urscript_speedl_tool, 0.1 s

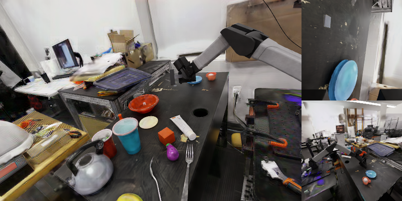R 200 376 904, 12 47 88, 11 -88 46, 21. Camera 439, -11 47 88, 97 22 0

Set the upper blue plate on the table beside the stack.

speedl(in_tool([-0.016, -0.030, 0.039, 0.02, -0.06, 0.00]), a=5)
rq_move(181)
